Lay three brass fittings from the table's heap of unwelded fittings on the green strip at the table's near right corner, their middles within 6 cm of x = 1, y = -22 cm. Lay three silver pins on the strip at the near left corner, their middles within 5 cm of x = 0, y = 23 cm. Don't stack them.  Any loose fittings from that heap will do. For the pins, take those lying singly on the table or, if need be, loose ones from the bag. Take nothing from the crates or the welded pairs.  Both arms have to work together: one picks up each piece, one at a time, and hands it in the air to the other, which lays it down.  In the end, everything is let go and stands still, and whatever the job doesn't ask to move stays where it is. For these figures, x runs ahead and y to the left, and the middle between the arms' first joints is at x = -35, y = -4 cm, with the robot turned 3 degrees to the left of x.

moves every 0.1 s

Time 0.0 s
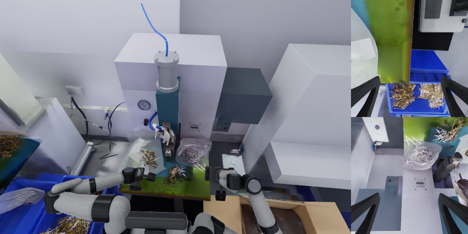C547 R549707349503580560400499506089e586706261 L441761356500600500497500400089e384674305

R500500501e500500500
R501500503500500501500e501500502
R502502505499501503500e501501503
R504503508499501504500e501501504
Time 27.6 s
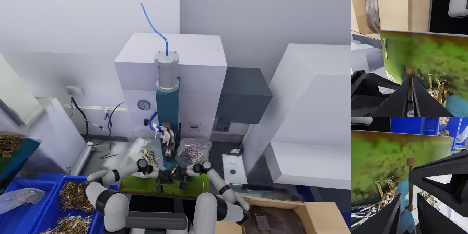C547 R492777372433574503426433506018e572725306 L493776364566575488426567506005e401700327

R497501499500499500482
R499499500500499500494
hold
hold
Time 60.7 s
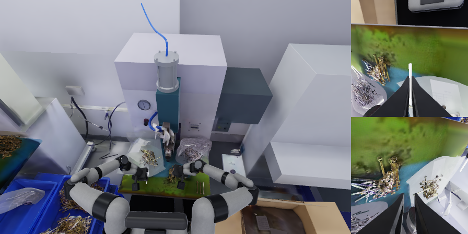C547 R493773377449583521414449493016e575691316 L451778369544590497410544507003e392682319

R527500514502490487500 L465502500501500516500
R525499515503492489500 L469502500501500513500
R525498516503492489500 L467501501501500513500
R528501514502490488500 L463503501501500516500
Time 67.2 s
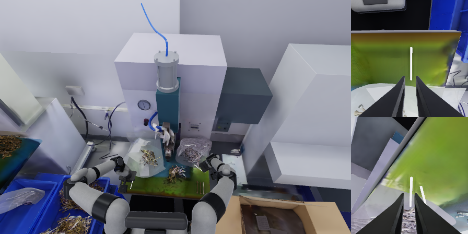C547 R549800400485596524415500448016e557694331 L420788371500600500400500509015e393680319

R502507491
R503506492
R503506492
R502505493
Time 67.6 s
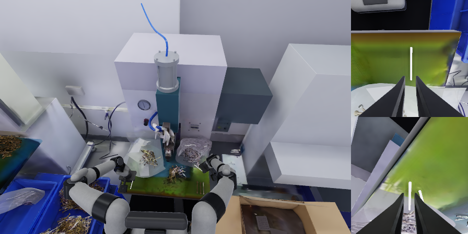C547 R549801399486596523415500448016e557694331 L420788371500600500400500509015e393680319

R502503496
R501502498
R500502498
R500501498
R501501498
R500502498
R500501499
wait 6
R500499499
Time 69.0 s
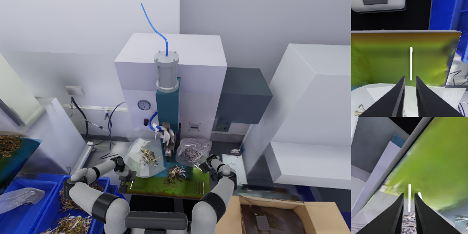C547 R550801398486596522415500448016e557694331 L420788371500600500400500509016e393680319

R500500499500500500490
R500500499500500500490
hold
R502499502
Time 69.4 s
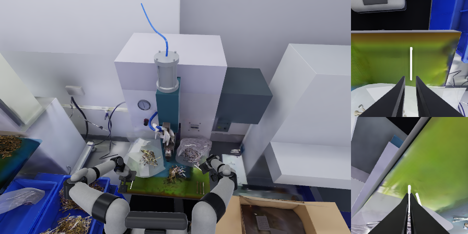C547 R549801397485597521415499447002e557694330 L420788371500600500400500509016e393680319

R502499502
R502500502
R507496500
R512492497
R512481497
R508470501
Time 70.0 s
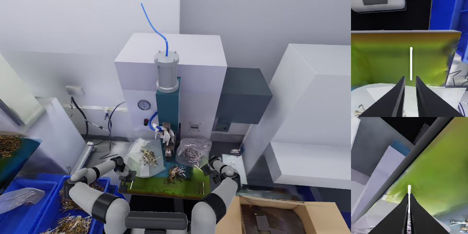C547 R552801393486597519415499447002e560692329 L420788371500600500400500509016e393680319

R497460506503503502500 L505492501500500497500
R490455508503504504500 L509484501500500495500
R478455501501506507500 L519474504500500491506
R469455496501508509500 L527468506500500488506
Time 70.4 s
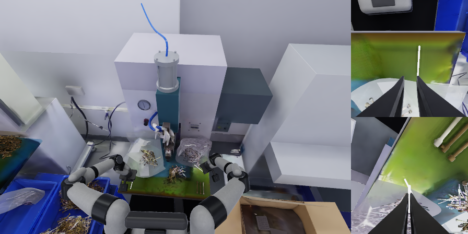C547 R546786390481596519412492453002e566681324 L425782370508600498401508509019e392677318

R464467496501508510500e515484486 L529473508501500487500
R467480497500508509500e512495490 L525482506500500489500
R468489494500509509500 L523487503499500489500
R479494495500505506500 L517492502500500493500
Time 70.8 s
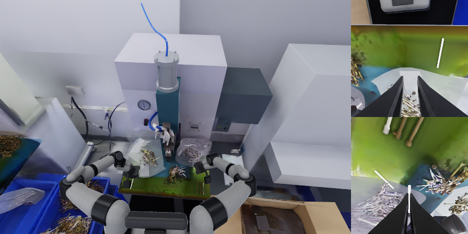C547 R533780385472594519410481462002e570678320 L433775372522598498403522508020e392675317

R477492499501505507500 L518494504500500492500
R470491499501508509500 L523494504500500490500
R461491495500508510500 L527493505500500488500
R475492500501505507500 L518498501499501493500
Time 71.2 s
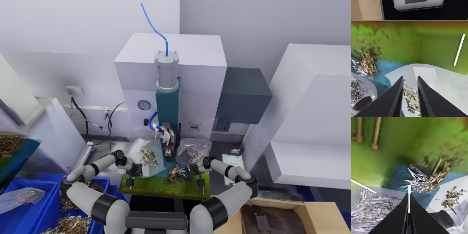C547 R521779381464592519409471469002e571679319 L440772373532595498406533508020e392676318

R478492500501506506500 L518498501499501493500
R473492498501508508500 L524495503499500490500
R463492493500508510500 L527494503499500488500
R476494498500506507500 L518498502499500492500
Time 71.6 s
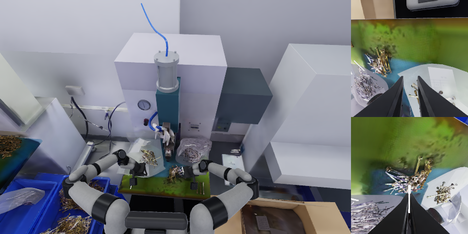C547 R510778377457588520410462478002e572680318 L448770374543590497410543509020e393678320

R479493499500506506500e505507497 L517498502499500492500
R473492499501508508500e505509496 L522495503499500490500
R462491495500509511500 L527494503499500488500
R476492500500506506500 L519497501499500492500
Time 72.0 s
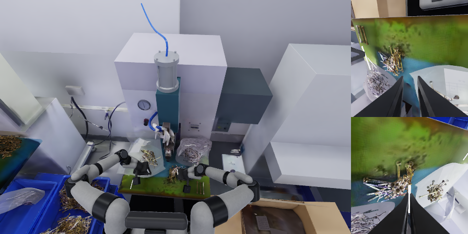C547 R501778374451584523413453486002e574683316 L455768375552585496415553508020e393680321

R477493500500506506500 L516498501499500493500
R470492498500508508500 L520496503499500491500
R462493491499508510500 L525494504499500489500
R476495496500505506500 L517497502499500493500
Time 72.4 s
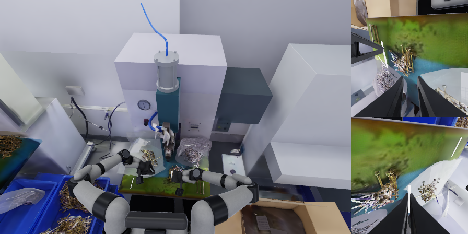C547 R489777370445580525417444494002e574687316 L462766375561579494422562508020e395683323

R479494499500505505500 L512501501500500496500
R477492501501507506500 L511502502500499496500
R475493497500506507500 L513502501500499495500
R479494498499505506500 L512501501500500496500
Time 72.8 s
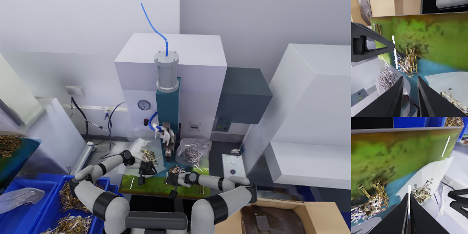C547 R481776367441576527421438500002e573690317 L465767375564577494424564507020e395685323

R484494502500505504500 L510501501500500497500
R490494505501504503500 L508500502
R491494504501503503500 L507502502
R492494505501503502500 L507502502
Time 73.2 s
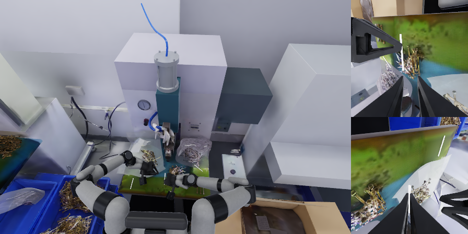C547 R478776366440574529423436503002e573692317 L467768375565576494425565507020e396686324

R490494504501503503500 L507503501
R491494504501503503500e500507500 L506503501
R492495504500503502500 L505503501
R493493507501503502500 L505504501
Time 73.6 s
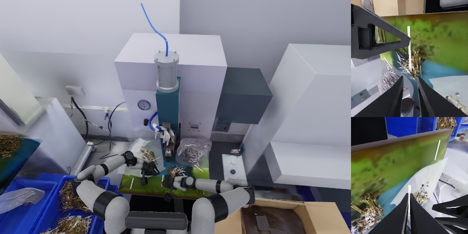C547 R475777363438573528425434506002e573695317 L469768375566575494425566507020e396687324

R495492512503503502500 L504504501
R494491510503503502500 L504504500500500499500
R494491510502503502500 L503503501
R496492510502502501500 L502502501
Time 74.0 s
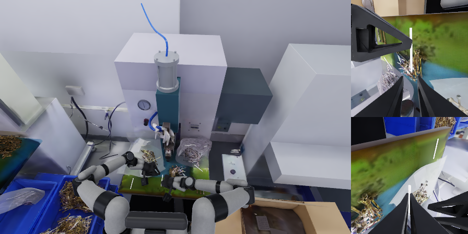C547 R474776363438573529426433507002e573695317 L470769375566575494425566507020e396688325

R498493511502502501500 L502501502
R499493511502502501500 L502501501
R499493511503502501500 L502501501
R499493511503502501500
R499494508
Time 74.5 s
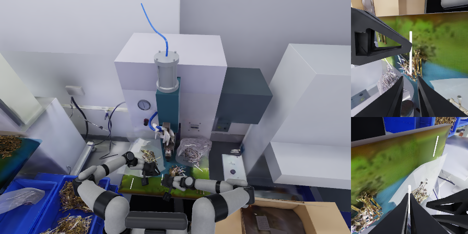C547 R474776365438572531426433507002e573696317 L470769375566575494426567507020e397688325

R498495505
R499497503
R499498502
R500498502
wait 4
L504505499
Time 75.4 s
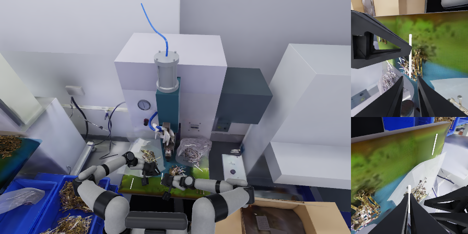C547 R473775366438572532426433507002e572695317 L470769375566575494426567507020e397688325

L509510498500501500500
L511512497
L510510497
L507509498
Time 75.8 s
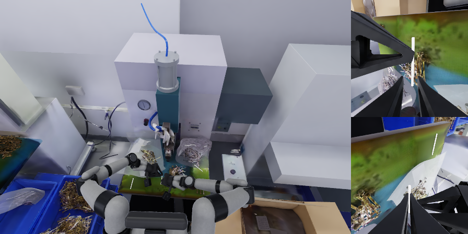C547 R473775366438571532426433507002e572695317 L475773375567574494427568508020e398691326

L506510498
L503508498500501501485
L500504498500501501485
L498502499
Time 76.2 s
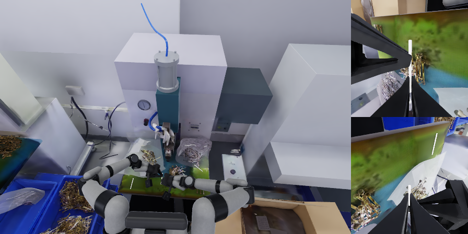C547 R473775366438571532426433507002e572695317 L476775374567574494426567508002e399693327

hold
hold
hold
R500501499499500500514
R500501500499500500514
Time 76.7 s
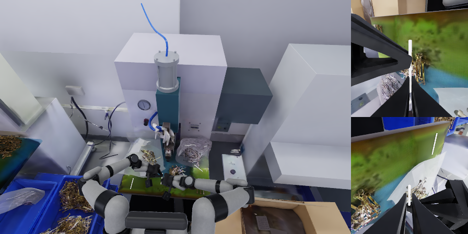C547 R473774366438571532426433507011e572695317 L476775374567574494426567508002e399693327

R500501500500500500509
hold
R500502498
R500502498
R508493496500499499500 L487501501
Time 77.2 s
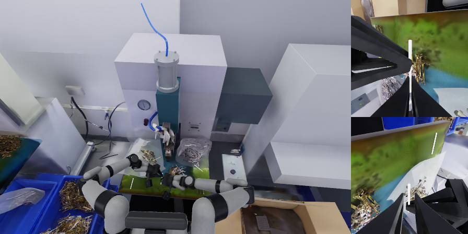C547 R473774366438571532426433506016e573694317 L475775374567574493426567509002e399692327

R516485493 L474501501500500502500
R526487499500495494500 L463502503501499509500
R530496505501491490500 L459503503501499515500
R524499509502493492500 L470500503502499513500
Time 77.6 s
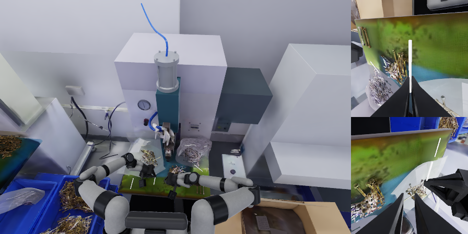C547 R480770364440575527422437501016e575688315 L464777374558581494419558509002e397689325

R524501514503493491500 L471500502501499513500
R526504514503490488500 L465503500501499516500
R521502513503493491500 L474500502501499511500
R519500513503492491500 L473499502501499511500
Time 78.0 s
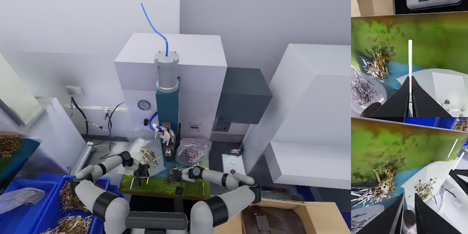C547 R491772369448582523415449490016e575683315 L451778376540591496409541509002e396684324

R524504512502488488500 L467502500501500516500
R520502514503492491500 L474500500501500512500
R517500514503492492500 L474499501501499511500
R521503510502489490500 L467501500501499516500
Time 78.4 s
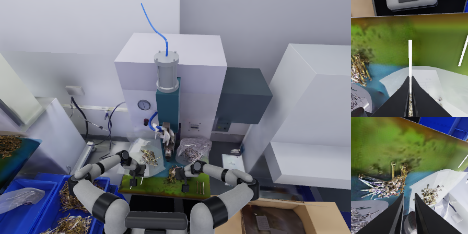C547 R499774372457589518411461477016e573681318 L440779376522598498403522510002e395681323

R519501513503493491500 L473501500501499512500
R517499512502493492500 L475505502501499510500
R520502511502489490500 L470513502501499513500
R520502513503492491500e497501504 L472514500501499512500
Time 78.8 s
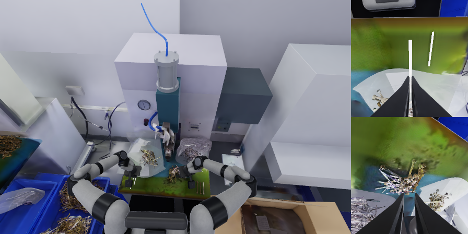C547 R508774377467593516410474466016e570679320 L429783376505600499400505509002e396680323

R518500512502493492500e497502504 L486522501501500506500
R520503510501491491500 L493532501
R521507508501491491500 L496536497
R522505511502490489500 L500529497
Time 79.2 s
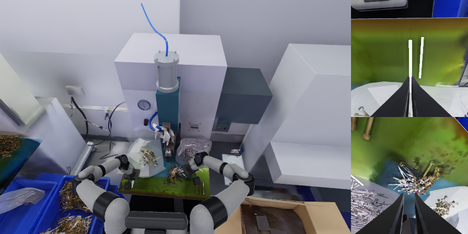C547 R516776381477596515412486455016e569679322 L424794376500600500400500509002e397686324

R527503514502488487500 L501522502
R530502517503487486500 L502517503
R530503516502487486500 L502514500
R530505514502487486500 L502508501500500500515
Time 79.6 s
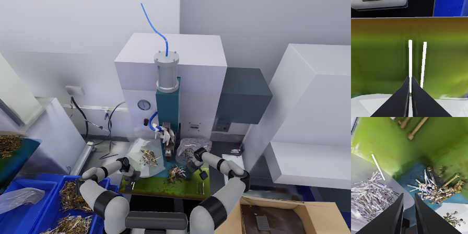C547 R528777388493599516421504439016e565679325 L424800376500600499400500509005e398690326

R531505514502488486500 L502502502501500500515
R530508514501490488500 L502492502501500500509
R529511515501492490500 L500485501
R524516512500495495500 L498476502
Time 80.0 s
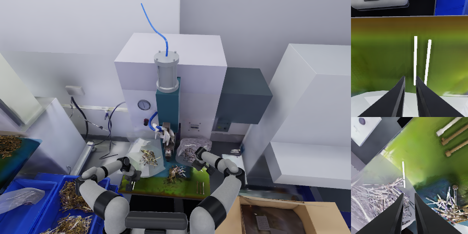C547 R540780394506598518431517430016e561680328 L426797376500600500400500509016e398689325

R516519509 L496473502
R509516502e488503506 L497482501
R503516500e486500506 L497486500
R499512504 L498486498
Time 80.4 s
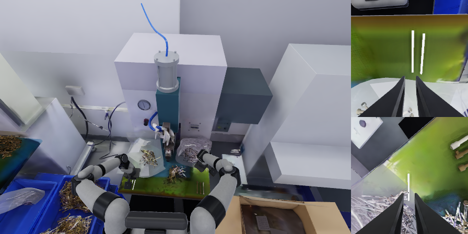C547 R544787395507598516432517429016e557683331 L425790377500600500400500509016e397684324

R498504507 L498490499
R500508501 L498495501
R501512500e490502504
R501513500e488502505
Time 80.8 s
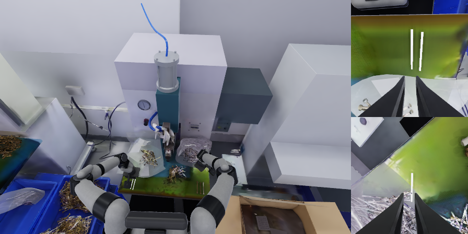C547 R545791396507598517432517429016e554684332 L425789377500600500400500509016e396682324

R498507500
R497502504
R499504501
R500506501
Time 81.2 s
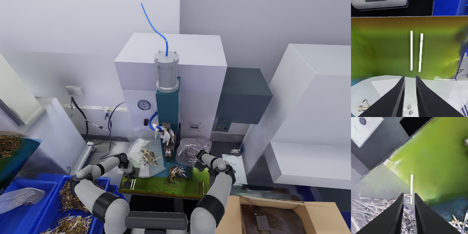C547 R545791397507598517432517429016e552684333 L425789377500600500400500509016e396682323

R500508500
R499508499e491502503
R500506500e491500503
R499502500
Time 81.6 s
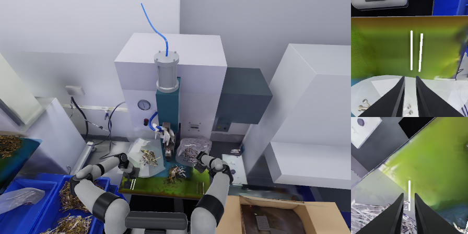C547 R545795396507598516432517429016e550686334 L425788377500600500400500509016e396682323

R498498503
hold
hold
hold
hold
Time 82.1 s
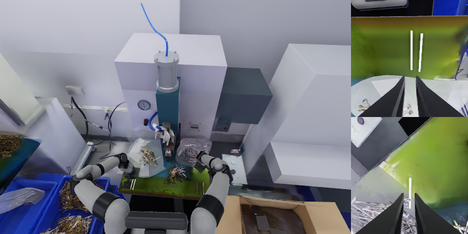C547 R544794397506598517432517429016e549686334 L425788377500600500400500509016e396682323

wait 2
R500506501
R501510502
R500511499
R498512497
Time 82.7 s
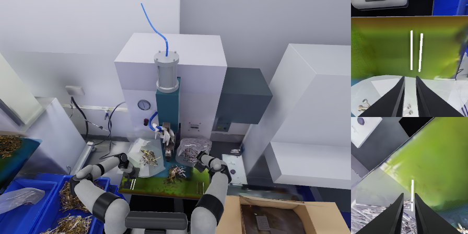C547 R545796398507598517431517429016e548688335 L425788377500600500400500509016e396682323

R498510500
R499510500
R499510499
R499509499e492504502
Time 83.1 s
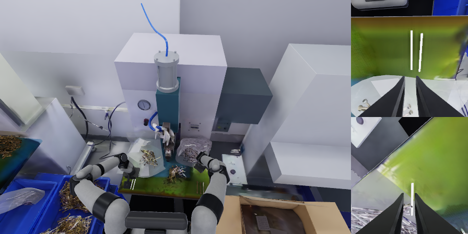C547 R545799399506598517432517429016e547690335 L425788377500600500400500509016e396682323

R499507499e492503502
R498505498
R498503500
R500504499
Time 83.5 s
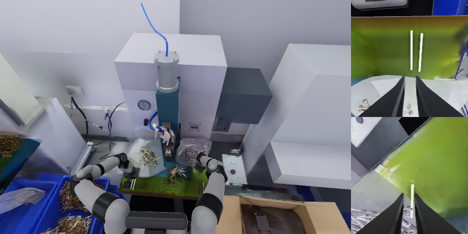C547 R545800399507598517432517429016e545691336 L425788377500600500400500509016e396682323

R500504499
R499506497
R499506496
R499505496
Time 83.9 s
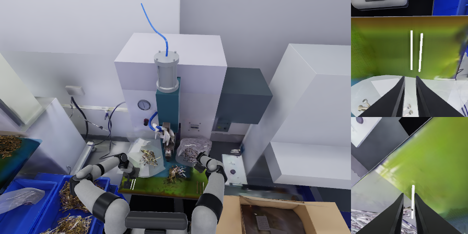C547 R545800399507598517432517429016e544691336 L425788377500600500400500509016e396682323

R500504497
R500504497
R500503498
R500502499
R500502499
R500502498
R500502499
R500502499
R500502499
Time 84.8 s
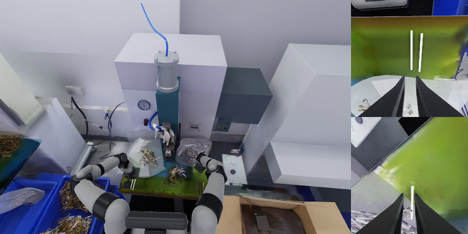C547 R545801399506598517432517429016e544691336 L425788377500600500400500509016e396682323

R499502499
R500502499
R500502499
R499502499500500500489
R500502499500500500489
R501501499
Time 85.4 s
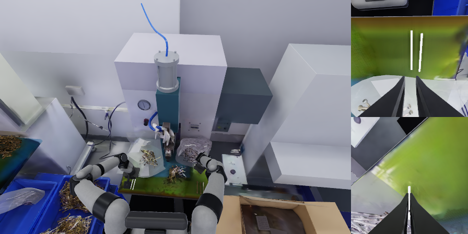C547 R544801398506598516432516429002e545691336 L425788377500600500400500509016e396682323

hold
hold
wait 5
R496497495
R493493491
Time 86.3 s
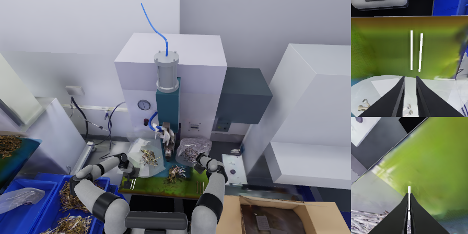C547 R544801397506598518432517428002e546690335 L425788377500600500400500509016e396682323

R493482491
R499472495
R505464501
R507464501
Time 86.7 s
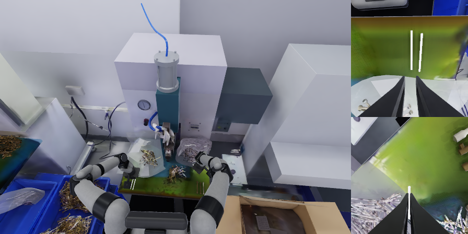C547 R541792395505598517432515428002e549682334 L425788377500600500400500509016e396682323

R496466495499504502500
R487467491498507505500
R489473494499506504500
R483479494498508506500 L504493500500500498500
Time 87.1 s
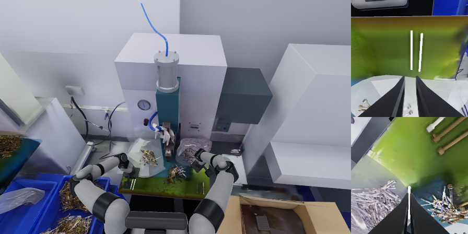C547 R535783391499599514426509433002e552675331 L425788377500600500400500509016e396682323

R475483489496511509500 L508485500500500496500
R479487490497508507500e511497495 L506486501500500496500
R480490491497508507500e512501495 L512482501499500493506
R478495487495511509500 L520475499499500489506
